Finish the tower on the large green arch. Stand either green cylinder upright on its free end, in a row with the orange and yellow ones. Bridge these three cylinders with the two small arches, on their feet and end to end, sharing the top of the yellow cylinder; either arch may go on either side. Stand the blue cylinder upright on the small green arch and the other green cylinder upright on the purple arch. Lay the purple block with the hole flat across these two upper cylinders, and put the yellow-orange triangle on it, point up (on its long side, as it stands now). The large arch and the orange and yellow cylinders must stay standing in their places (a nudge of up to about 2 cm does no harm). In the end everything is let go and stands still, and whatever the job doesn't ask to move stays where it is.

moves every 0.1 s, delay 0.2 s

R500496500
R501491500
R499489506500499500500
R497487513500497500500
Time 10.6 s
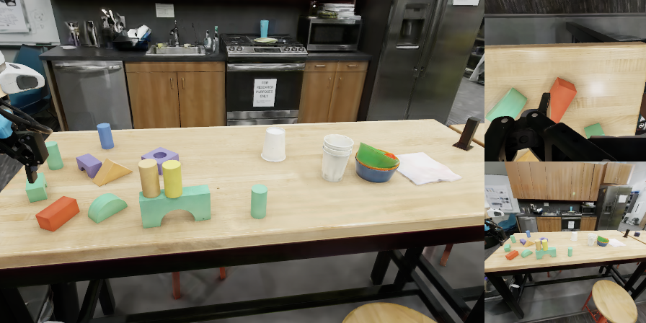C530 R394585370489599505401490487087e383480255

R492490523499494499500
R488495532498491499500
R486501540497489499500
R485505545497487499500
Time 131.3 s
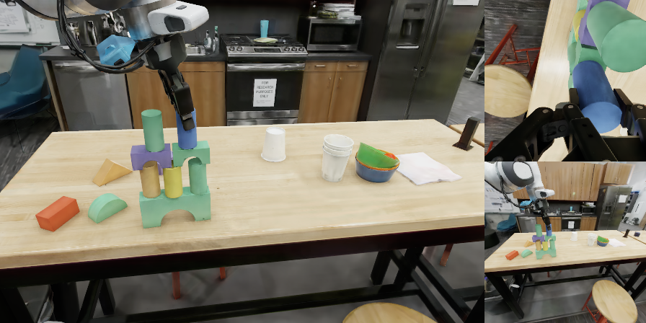C530 R473563395522597510460500592038e393480291

R497499499
R497500498
R498500499
hold
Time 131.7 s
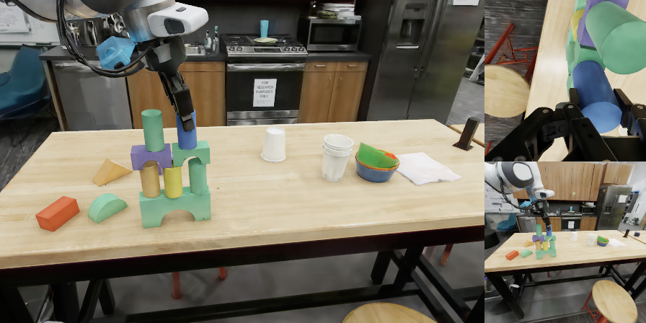C530 R473564395522597511460498592038e393480291

hold
hold
hold
R500500500500500500533
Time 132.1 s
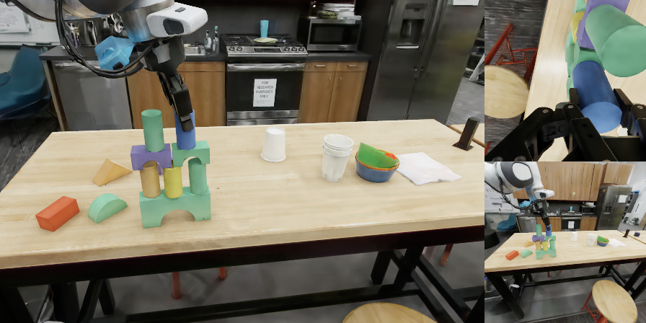C530 R473564395521597512459498591038e393480290

R500500500500500500533
R500500500500500500533
R501499500500500499526
R501499500500500499517
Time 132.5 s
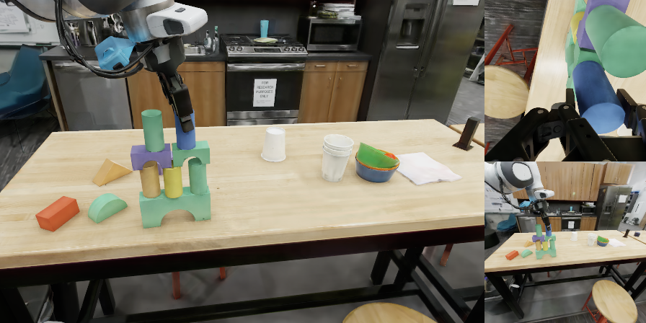C530 R473564395521597512459498591050e393480290

R501499500500500499508
hold
hold
hold
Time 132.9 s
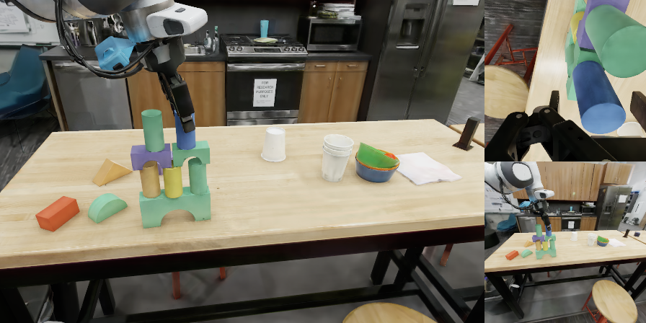C530 R473564395521597512459498591072e393480290

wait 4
R498494497
R495488495
R492477494
R489469493
R484463499
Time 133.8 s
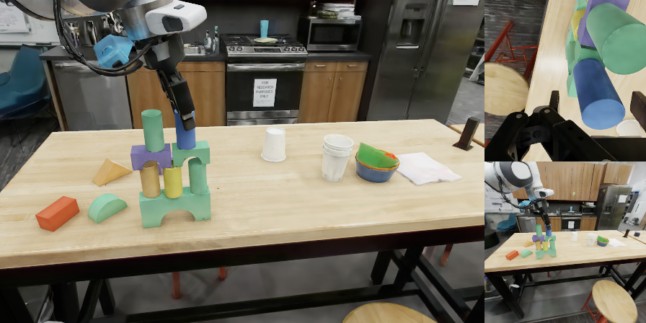C530 R473562395522597513458498591072e392480289

R481459506498501502500
R479464519497500503500
R479471529497498503500
R478483538496497504500
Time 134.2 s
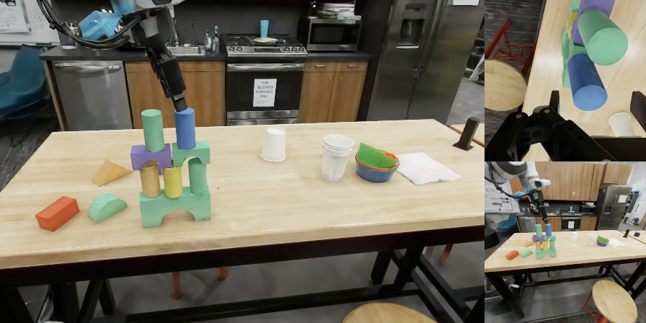C530 R469552395522596514457497590072e391479285

R479493545496496505500
R480504549495495505500
R482510551495494505500
R483515550494493505500
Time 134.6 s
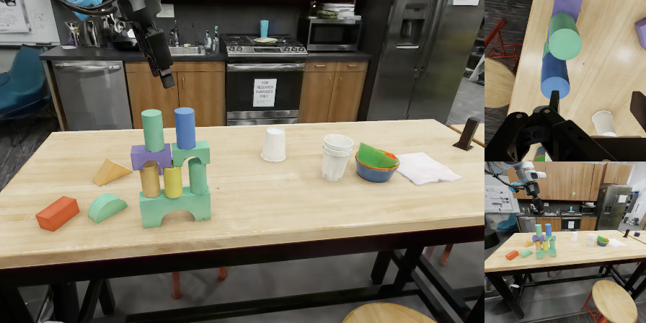C530 R462545404520597515453496588072e391480289

R483518548494492505500
R483521546495491505515
R483524545495491505515
R484527543495491506513
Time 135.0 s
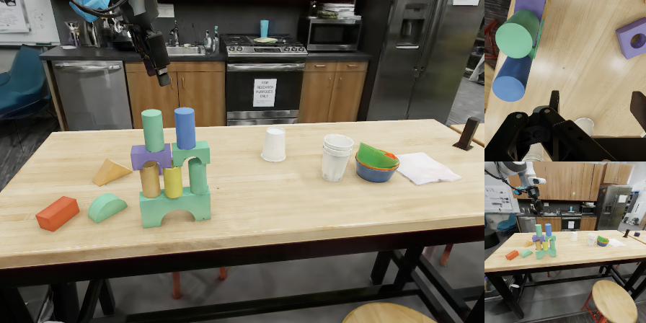C530 R457549416517598513447498585073e392482300

R484529541494490506500
R485532540494490506500
R486534539494490505500
R487537537494490505500
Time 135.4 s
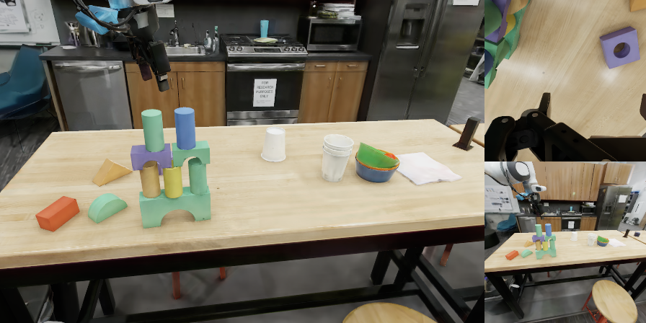C530 R452557427513598512440498580087e393487310

R488538535495490505500
R488540533495490506500
R489541531495490506500
R491542529495490506500
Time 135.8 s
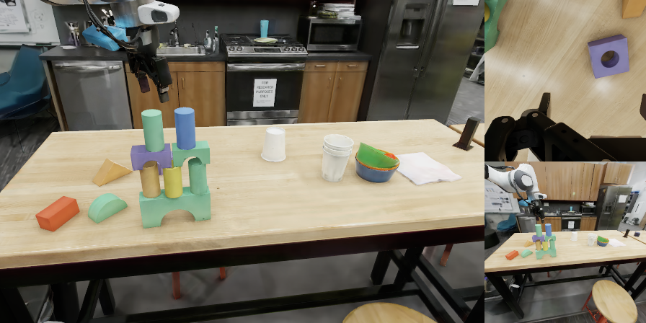C530 R448567436510599509432500573087e394493320

R492543528495490505500
R492545526495491505500
R492546524495491505500
R492547522495491506500
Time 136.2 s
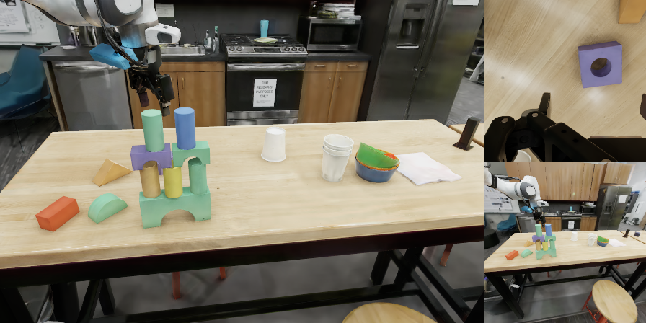C530 R446579443507600506425501567087e395499328

R493547521496492506500
R495544518497493505500
R495542516497493505500
R496537515498494504500
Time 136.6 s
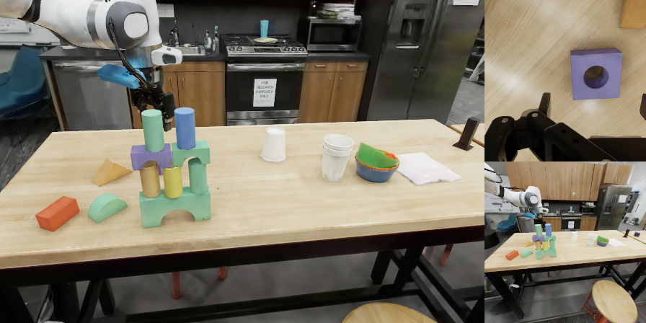C530 R444592447504600503420502560087e397507335

R496534514499495504500
R497530513499496504500
R497527512500497504500
R497520511500498503500
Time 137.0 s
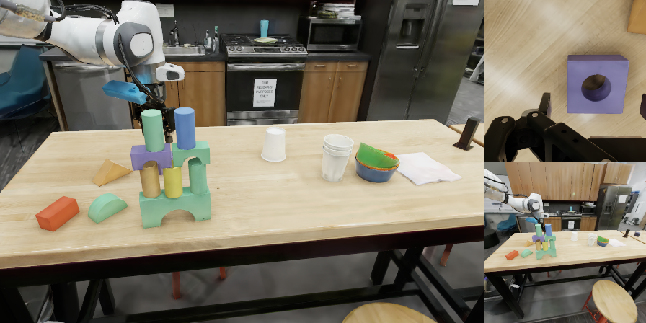C530 R443602448503600499417503556087e398512339

R497518511501499503500
R497516510501499503500
R497515509501499503500
R497516509501499503500
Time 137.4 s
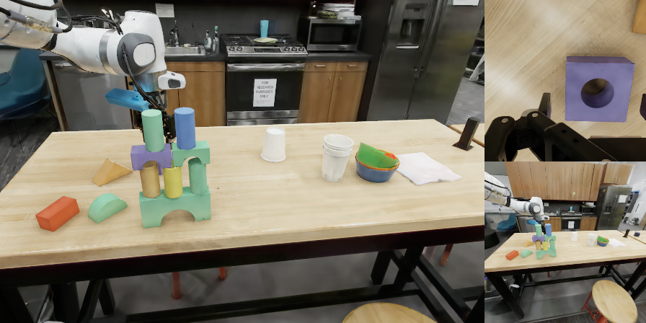C530 R443607449503600499416503555087e399515341

R497516508501499503500
R497514508501499503500
R496515507501500504500
R496515507501500504500
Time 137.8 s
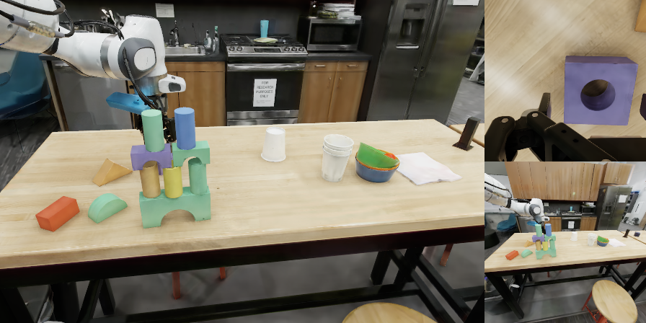C530 R444609450503600499416503554087e399516342

R496514507501500503500
R497512506501499503500
R496510506500499503500
R496508505500499503500
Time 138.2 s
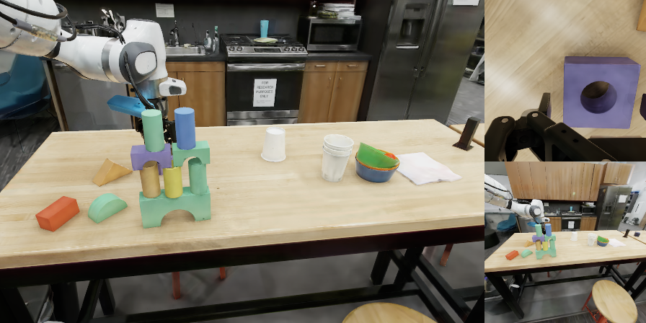C530 R444611450503600499416503554087e399517342

R496507506500500503500
R496507506500500503500
R497507505
R499505503
